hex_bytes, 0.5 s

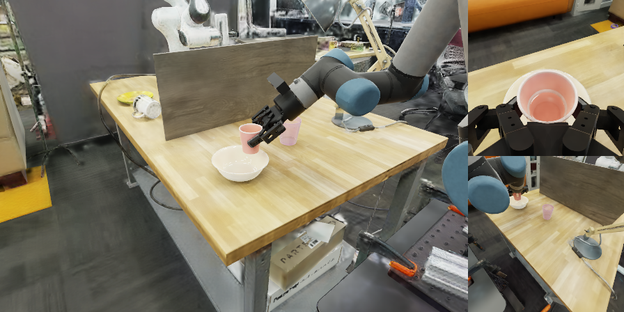R 38 332 685, -76 64 -11, -15 0 99, 53. Camera 441, -1 49 87, 100 2 0

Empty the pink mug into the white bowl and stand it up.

8027FE7FF7FD7367FED72
